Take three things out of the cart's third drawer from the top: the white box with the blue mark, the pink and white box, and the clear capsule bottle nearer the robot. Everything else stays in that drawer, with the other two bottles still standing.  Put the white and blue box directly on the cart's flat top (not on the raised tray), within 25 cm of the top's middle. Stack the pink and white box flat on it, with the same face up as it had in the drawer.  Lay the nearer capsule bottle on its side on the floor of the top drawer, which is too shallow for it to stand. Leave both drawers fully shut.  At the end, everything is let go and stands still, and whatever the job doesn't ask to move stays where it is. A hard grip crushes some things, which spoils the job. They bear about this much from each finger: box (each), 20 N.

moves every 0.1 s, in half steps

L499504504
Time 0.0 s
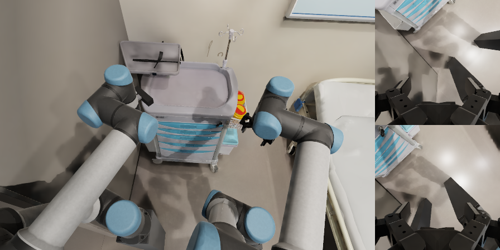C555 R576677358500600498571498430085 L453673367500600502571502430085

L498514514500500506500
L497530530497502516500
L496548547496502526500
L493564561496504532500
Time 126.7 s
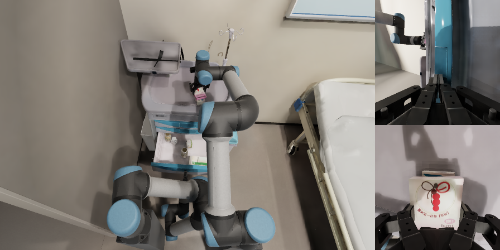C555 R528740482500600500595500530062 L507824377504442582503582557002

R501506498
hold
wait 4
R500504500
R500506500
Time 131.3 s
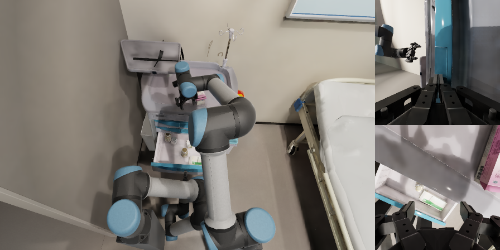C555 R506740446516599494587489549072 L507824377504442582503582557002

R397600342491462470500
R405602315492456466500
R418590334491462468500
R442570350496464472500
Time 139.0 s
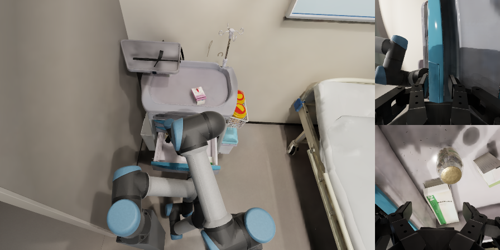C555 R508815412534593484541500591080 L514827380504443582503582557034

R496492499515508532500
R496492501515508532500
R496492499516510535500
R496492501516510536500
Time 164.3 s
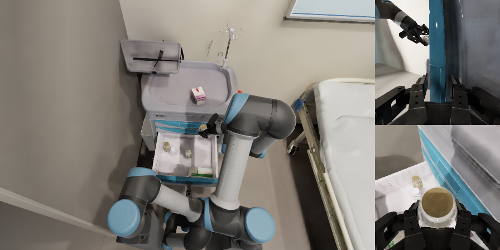C555 R532765425441572537554501584048 L514826358504443582503582557034

L508498500
L509498499
L508500500
L508498500
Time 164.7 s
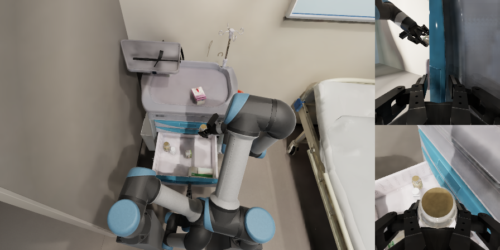C555 R532765425441572537554501584048 L514826357505442582502582557034

L508498500
L511498499
L511498499
L511498499
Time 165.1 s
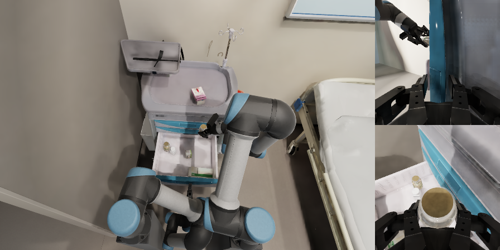C555 R532765425441572537554501584048 L515825357505442582502582557034

L511498499
L511498499
L510498501
L510498501
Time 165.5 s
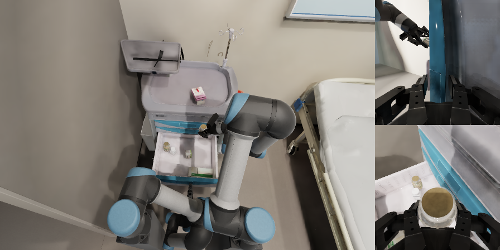C555 R532765425441572537554501584048 L516825357505442582502582557034

L511498499
L511498499
L511498499
L511498499
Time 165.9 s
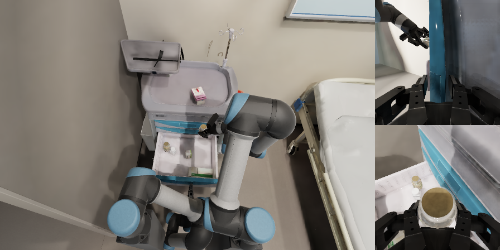C555 R532765425441572537554501584048 L517825357505442582502582557034

L511498499
L509498497
L508498494
L506498494
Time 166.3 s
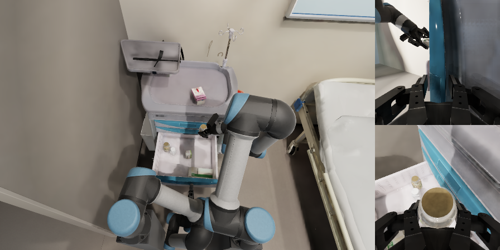C555 R532765425441572537554501584048 L518825357505443582502582557034

L504500493
L504500495
L504500495
L504498495
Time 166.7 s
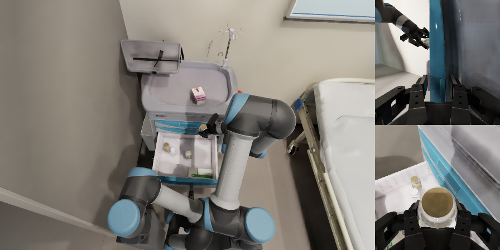C555 R532765425441572537554501584048 L518825356504443582502582557034

L502498494
L502498494
L502500494
L500500494
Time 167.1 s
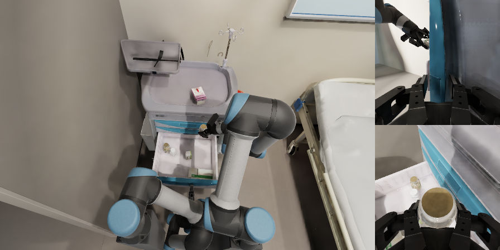C555 R532765425441572537554501584048 L518825355504443582502582557034

L500500492
L500498494
L500498494
L500498494
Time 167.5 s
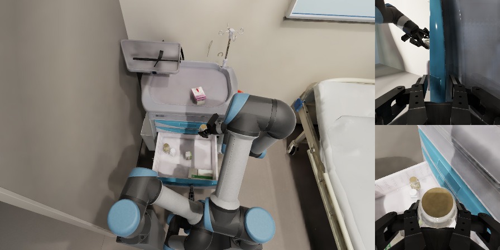C555 R532765425441572537554501584048 L518825354504443582503582557034

L500500500
L500500500
hold
hold
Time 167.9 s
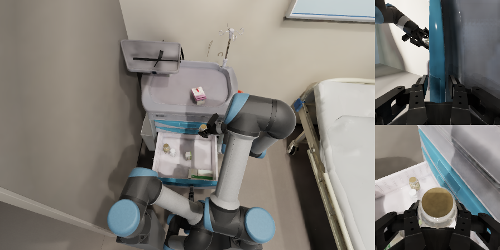C555 R532765425441572537554501584048 L518825354504443582503582557034

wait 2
L501500498
L501500496
L500500494
L500500494
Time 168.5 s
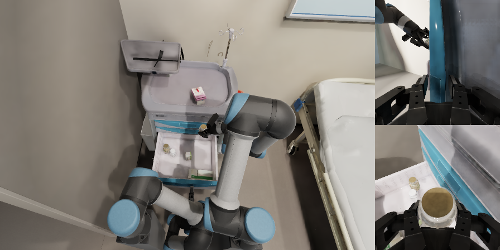C555 R532765425441572537554501584048 L518825353504443582503582557034

L500500492
L500500494
L500500494
L499500496
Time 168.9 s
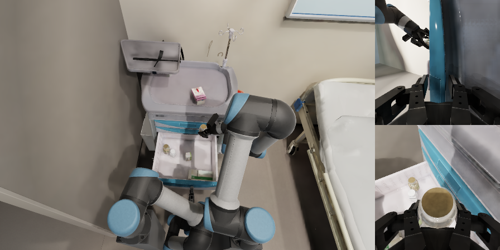C555 R532765425441572537554501584048 L518825352504443582502582557034

L500498494
L499498496
L500500494
L500500494
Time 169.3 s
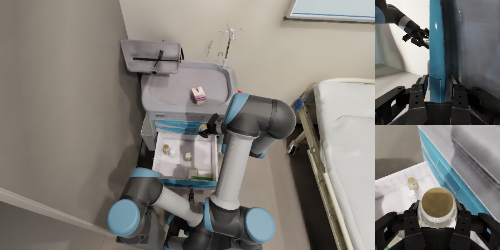C555 R532765425441572537554501584048 L518825352504443582503582557034

L500500494
L499498496
L500498494
L500498494
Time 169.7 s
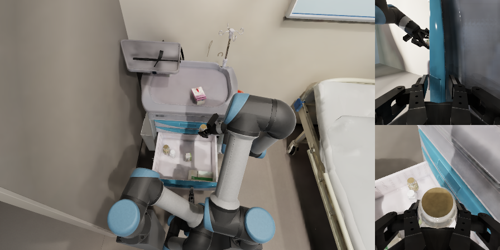C555 R532765425441572537554501584048 L518825351504443582503582557034

L498498493
L500498494
L500498494
L500498494
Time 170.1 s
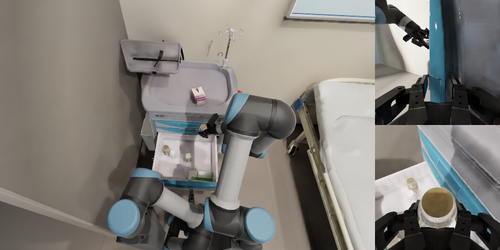C555 R532765425441572537554501584048 L518825350504443582502582557034

L499498496
L499498496
L501498496
L501498496
L501498496
L501498498
L501498498
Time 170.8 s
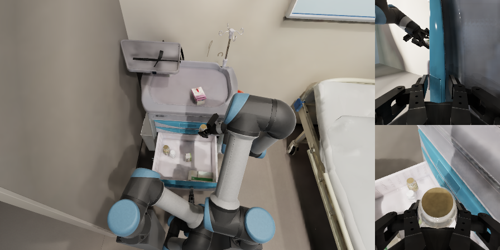C555 R532765425441572537554501584048 L518825350504443582503582557034

L500498494
L500498492
L500498494
L500496494
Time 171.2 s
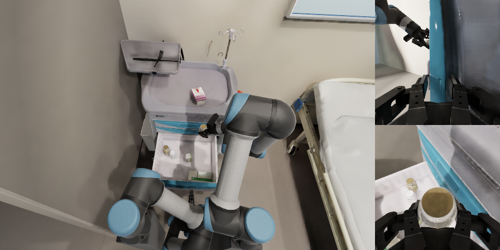C555 R532765425441572537554501584048 L518825350504443582502582557034

L500496494
L500496494
L500496494
L499496491
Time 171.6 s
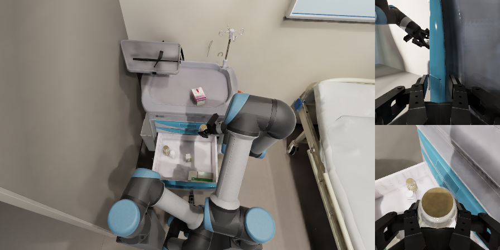C555 R532765425441572537554501584048 L518825349505443582502582557034

L499496491
L499496491
L500496492
L500496492
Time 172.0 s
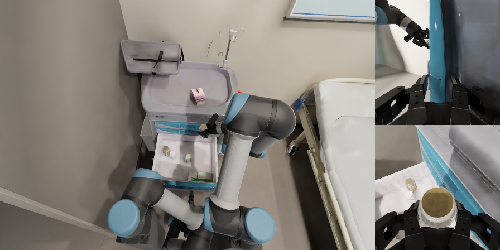C555 R532765425441572537554501584048 L518825348505443582502582557034

L499496491
L499496491
L499496491
L500496492
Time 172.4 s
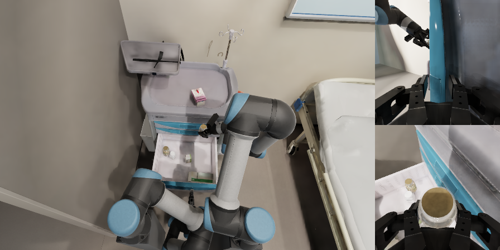C555 R532765425441572537554501584048 L518825348505443582502582557034

L500496494
L499496496
L499496496
L499496496
L499496496
L499496496
L499496496
L500500500
L501502503
L500506500
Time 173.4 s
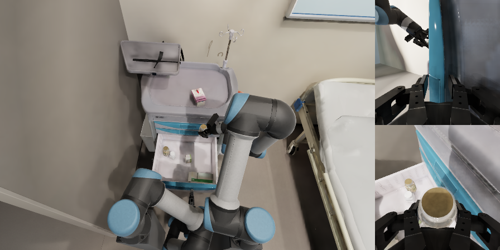C555 R532765425441572537554501584048 L518826348504443582503582557034

L499510497
L497512489
L498512485
L498508485
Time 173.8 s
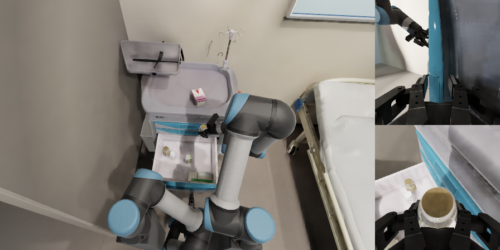C555 R532765425441572537554501584048 L518827346504443582503582557034

L500506487498500499466
L498504487498500499466
L498504485500500500466
L500500500500500500500
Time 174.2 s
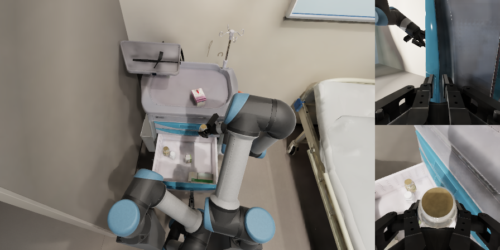C555 R532765425441572537554501584048 L518829345505444583503583556015

L500500500500500500509
L503498499500500500523
L503506511500500500522
L501500511500500500510
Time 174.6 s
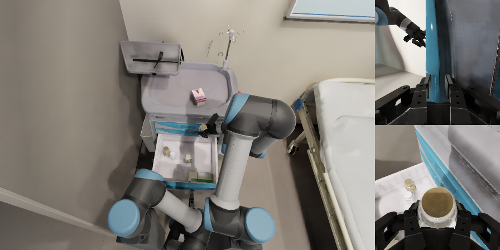C555 R532765425441572537554501584048 L518830346504444582503583556024

L500498508
hold
hold
hold
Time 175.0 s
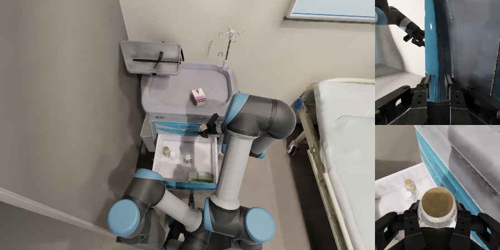C555 R532765425441572537554501584048 L518829346505444583503583556023

hold
L502500494
L500502487
L500502481503500499477
L499500483503500499477
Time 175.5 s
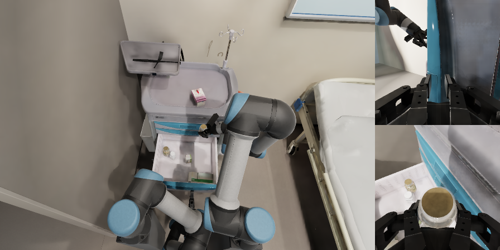C555 R532765425441572537554501584048 L518830344504444583503583556023

L497494489503500499477
L498490493502500501492
L499486497
L500484500
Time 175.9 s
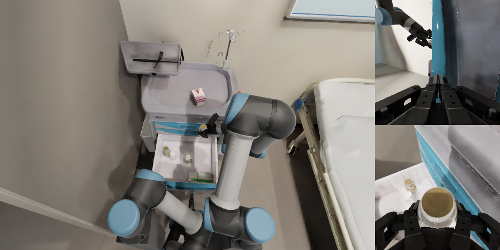C555 R532765425441572537554501584048 L518828343504442582503582558002

L501484509
L502484515
L500486521
L500484521
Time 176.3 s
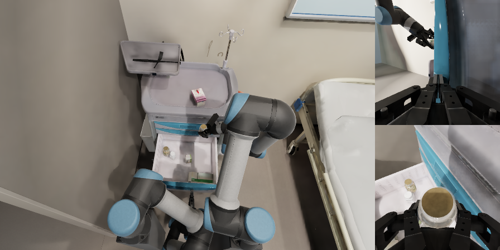C555 R532765425441572537554501584048 L518825345504442582503582558002

L500490513
L500496506
hold
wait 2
L500500513
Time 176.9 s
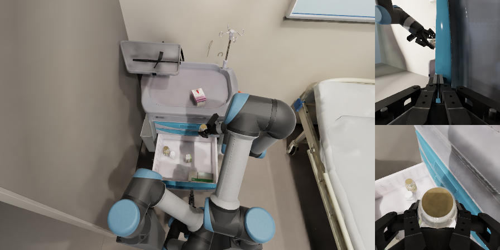C555 R532765425441572537554501584048 L518824346504442582503582558002

L501502523
L501502530
L502502528
L502502526
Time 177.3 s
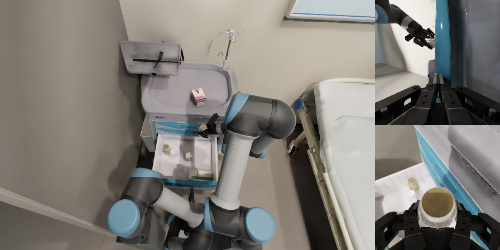C555 R532765425441572537554501584048 L518824351504442581503581558002

L502502526
L502502526
L501502530
L502502532
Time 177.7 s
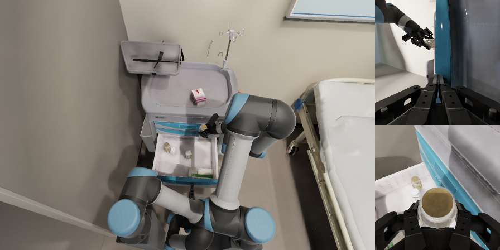C555 R532765425441572537554501584048 L519824355504442581503581558002

L502502534
L502502534
L502502534
L502502534
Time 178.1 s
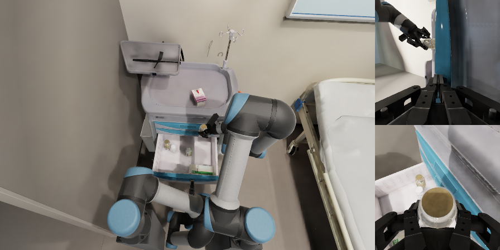C555 R532765425441572537554501584048 L519824361504442581503581558002

L501502536
L501502536
L501502536
L502502534
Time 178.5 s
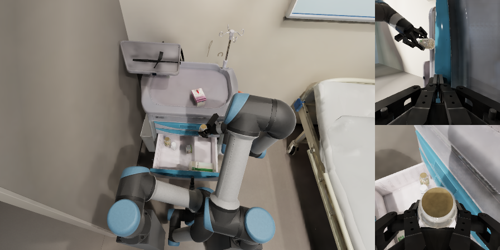C555 R532765425441572537554501584048 L519824367504442581503581558002

L502502534
L502502534
L501502536
L501502536
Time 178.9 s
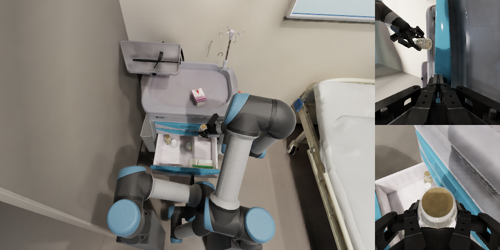C555 R532765425441572537554501584048 L519824373504442581503581558002

L501502536
L502502534
L502502534
L502502534
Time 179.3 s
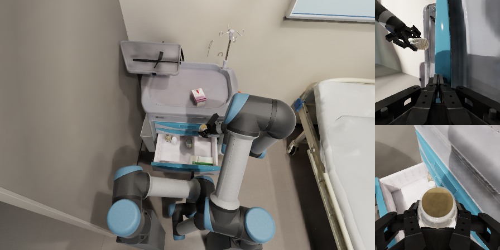C555 R532765425441572537554501584048 L520824379504442581503581558002

L501502536
L502502534
L502502534
L500502534
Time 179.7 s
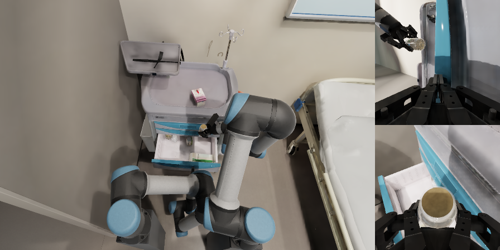C555 R532765425441572537554501584048 L520824385504442581503581558002

L501502536
L501502536
L501502536
L500502534
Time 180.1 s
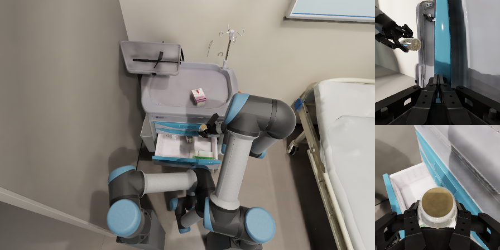C555 R532765425441572537554501584048 L520824391504442581503581558002

L500502534
L500502534
L501502536
L501502536
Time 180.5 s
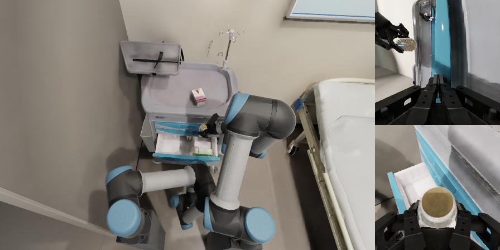C555 R532765425441572537554501584048 L521824396504442581503581558002

L501502536
L500502534
L500502534
L499502535
